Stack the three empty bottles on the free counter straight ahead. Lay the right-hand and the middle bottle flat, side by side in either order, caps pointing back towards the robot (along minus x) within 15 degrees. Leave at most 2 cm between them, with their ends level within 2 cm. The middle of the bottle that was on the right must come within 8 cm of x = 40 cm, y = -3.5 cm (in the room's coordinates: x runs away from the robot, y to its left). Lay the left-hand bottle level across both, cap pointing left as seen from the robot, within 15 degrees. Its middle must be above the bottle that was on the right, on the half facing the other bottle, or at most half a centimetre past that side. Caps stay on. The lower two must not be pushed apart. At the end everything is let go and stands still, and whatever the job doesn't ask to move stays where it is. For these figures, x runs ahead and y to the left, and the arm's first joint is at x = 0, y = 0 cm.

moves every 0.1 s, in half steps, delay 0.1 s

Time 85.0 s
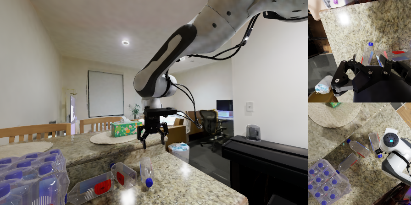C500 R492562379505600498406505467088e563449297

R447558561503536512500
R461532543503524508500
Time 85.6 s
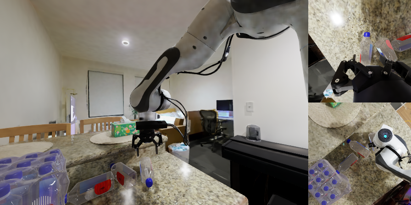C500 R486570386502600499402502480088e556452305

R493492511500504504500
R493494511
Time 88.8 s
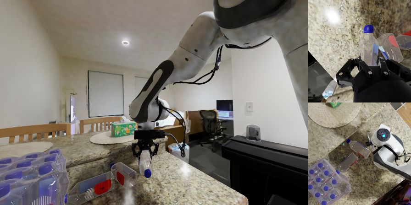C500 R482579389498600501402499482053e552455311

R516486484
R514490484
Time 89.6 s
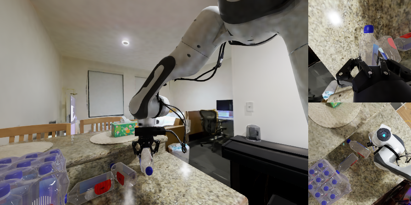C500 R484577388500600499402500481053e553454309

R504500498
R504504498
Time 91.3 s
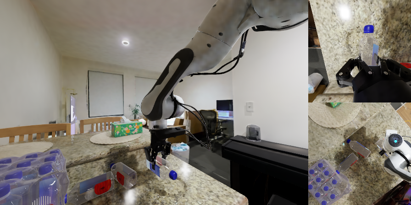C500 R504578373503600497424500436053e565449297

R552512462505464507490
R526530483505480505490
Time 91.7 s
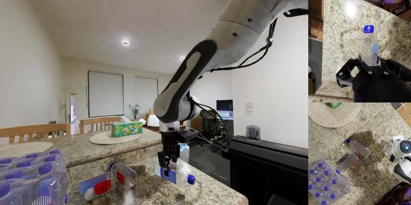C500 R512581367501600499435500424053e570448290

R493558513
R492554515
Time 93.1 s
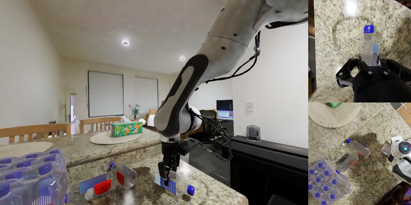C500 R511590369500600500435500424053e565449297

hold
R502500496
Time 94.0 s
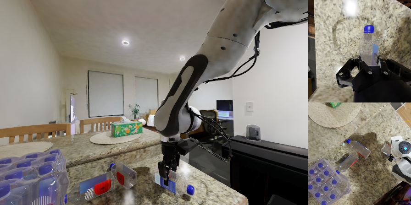C500 R511590369500600500435500424053e565449297

R503470496500500500535
R503450496500500500526
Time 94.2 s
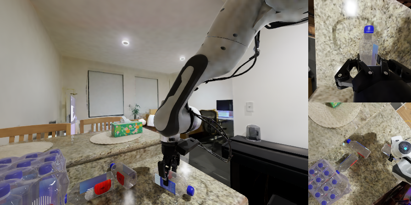C500 R511589369500600500435500424071e565449296

R502416496500500500518
R502388498500500500509
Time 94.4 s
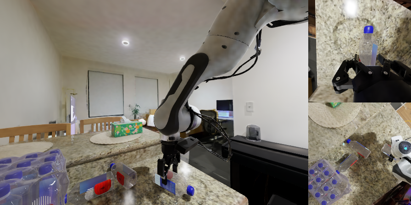C500 R511586369500600500435500424088e567448294

R478384499
R456394501
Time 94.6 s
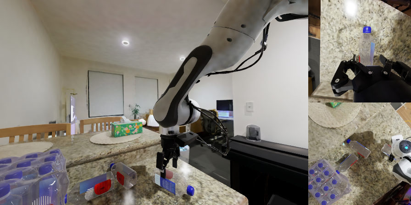C500 R510578370500600500435500424088e570448291

R406428503500504498500
R362462507498508498500
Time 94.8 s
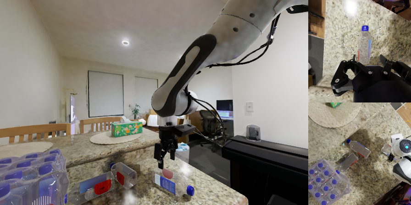C500 R505571370499600501436500423088e571448288

R328488509498508496500
R308506515496508497500
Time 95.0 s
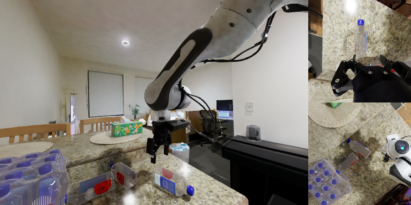C500 R494567370498600502435500424088e568448291

R321514519495508495500
R340516523495510495500
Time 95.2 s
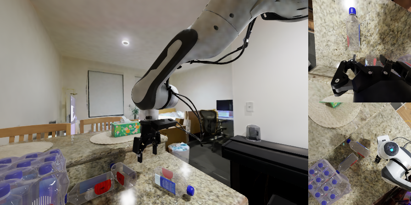C500 R480567370497600502435499424088e561449296

R388514524495508493500
R430510522497508492500
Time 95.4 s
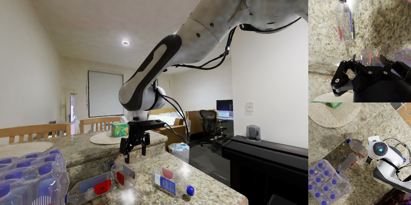C500 R469569371497600500434498425088e555451302

R466504520499506492500
R488498514501506494500
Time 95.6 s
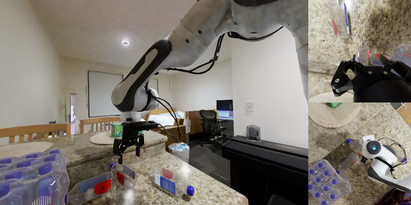C500 R465570372497600499433497426088e552453305

R497496508503504494500
R503494506503504494500
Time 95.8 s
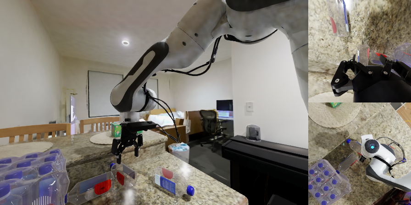C500 R465570373497600498433497426088e551453306

R504496503503504494500
R504496503503504492500
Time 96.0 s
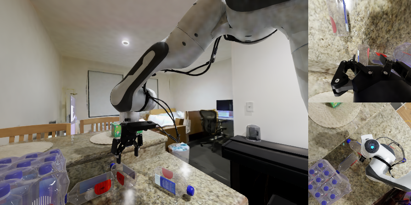C500 R465570373497600499433497426088e551453306

R504496503503502494500
hold
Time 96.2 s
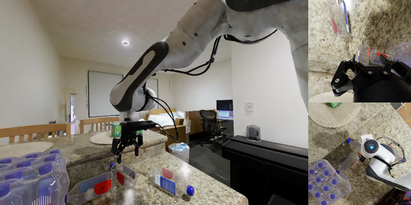C500 R465569373499600499432499427088e551453306

hold
hold
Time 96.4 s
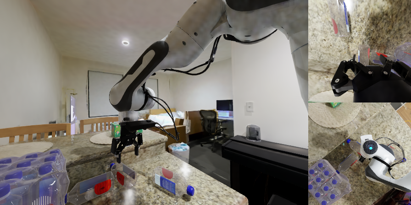C500 R465569373500600500432500427088e551453306

hold
hold
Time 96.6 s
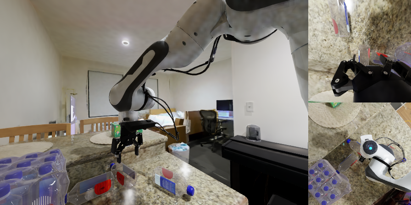C500 R465569373500600500432500427088e551453306

hold
hold
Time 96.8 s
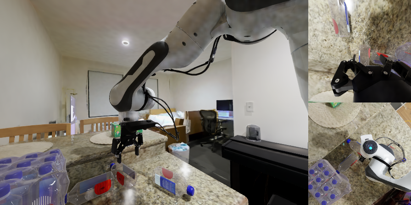C500 R465569373500600500432500427088e551453306

hold
R500508500
R500518502500498500500
R500552504500496500500
R501582506
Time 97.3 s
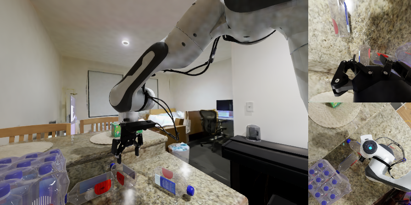C500 R466571373501600499432500427088e550454307

R499602506500494502500
R499610506502496504500
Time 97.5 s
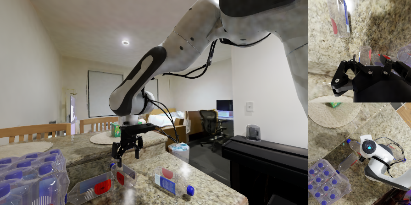C500 R466577373502600499432500426088e548455309

R500586504502496504500
R500556502503496506500
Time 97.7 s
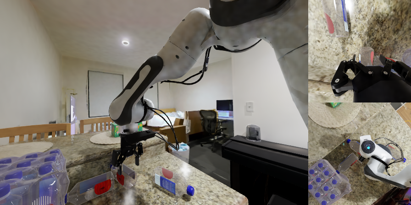C500 R466585374503600498432500426088e545457312

R498526502505496505484
R500508502505496505484
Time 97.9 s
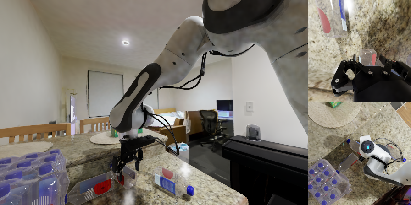C500 R465589374503600498433500426086e543459314

R500502502505496505460
R500504502505496505461
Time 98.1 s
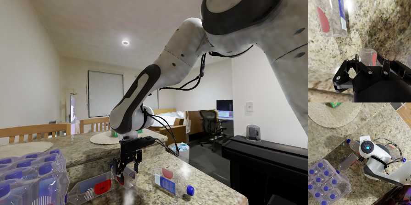C500 R465589374503600498433500426072e543459314

R508498497505496505464
R515492490505498505471
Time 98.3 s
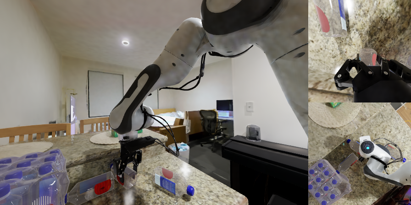C500 R465589374503600498433501426056e543459314

R522482483503498506480
R529474476503498506484
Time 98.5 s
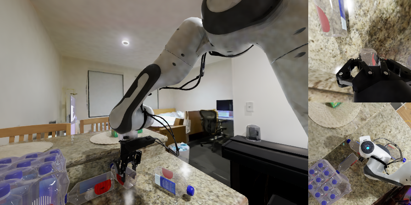C500 R466589374503600498433501426052e544458313

R528442479503498506484
R522410481503498506484
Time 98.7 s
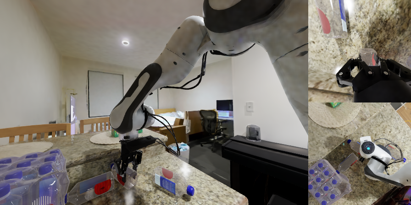C500 R467587373503600499433501426052e545457312

R520384483503498506490
R518372484
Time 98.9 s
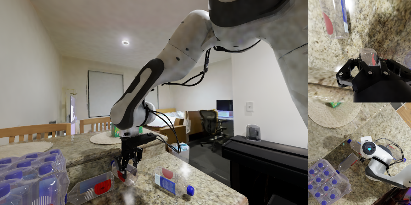C500 R467581373502600500433502426052e548455309

R516396484
R512424484
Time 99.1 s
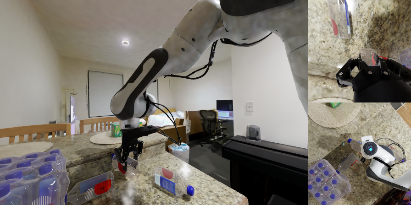C500 R468571373502600501433502426052e551453306

R508460485
R507484487495498505490
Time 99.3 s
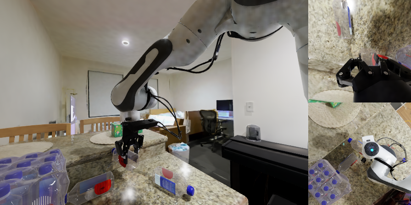C500 R468567372502600502433503426052e553452303

R505494487495498505490
R503496490495498505490
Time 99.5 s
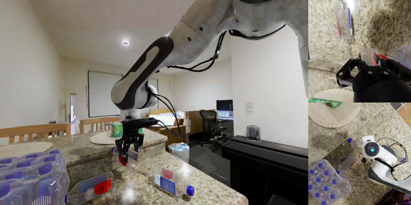C500 R469567372502600502433503426052e554452303

R503496490495498505490
R501496490495498505490
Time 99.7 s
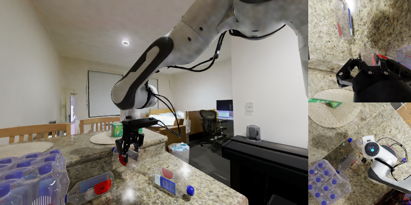C500 R469567372502600501433502426052e554452303

R503496492
R503496494
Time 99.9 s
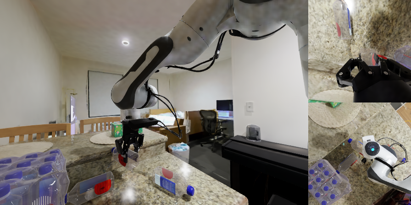C500 R468567371501600500434500425052e554452303

R505496495
R506496497
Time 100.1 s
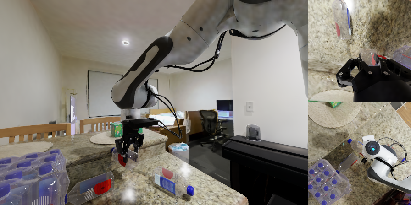C500 R468567371500600499434500425052e554452303

R506498497
R505500495
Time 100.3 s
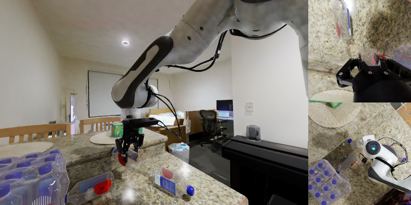C500 R469566371500600499434500425052e554452303

R503502496
hold
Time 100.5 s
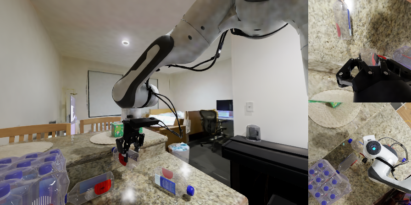C500 R469566371500600499434500425052e554452302

hold
hold
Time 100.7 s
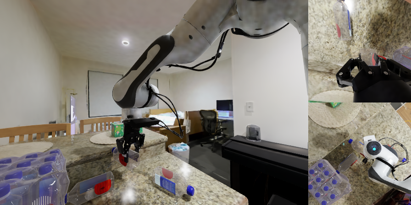C500 R469566371500600499434500425052e555452302

R496500502
R496500502
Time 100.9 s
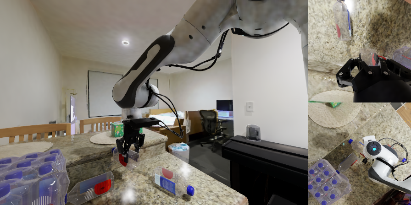C500 R469566371500600499434500425052e555452302

R496500502
R496500502
R496500502
R496500502
R500500504502506500490
R503500506502514500490
R516500512502540500490
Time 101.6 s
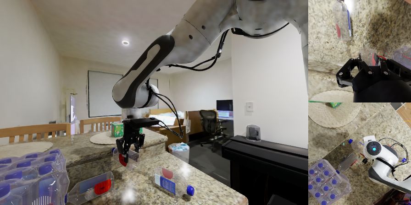C500 R469566371501600499433500426052e555452302

R528500517502564500490
R541500523502586500490
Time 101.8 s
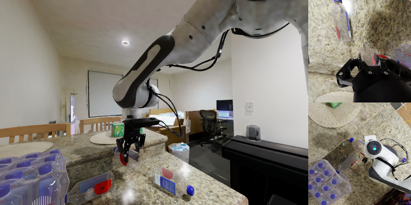C500 R471566372501600499424500435052e555452302

R551500526502600500490
R555500526502606502490
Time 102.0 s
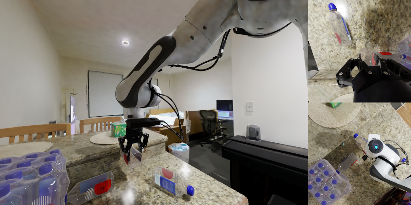C500 R474566374501600499411500455052e556451302

R555500524502610502490
R555500522502610502490
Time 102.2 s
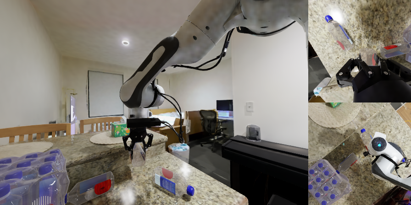C500 R478566376501600499402501481052e557451301

R553502522502612502490
R553502522502612500490
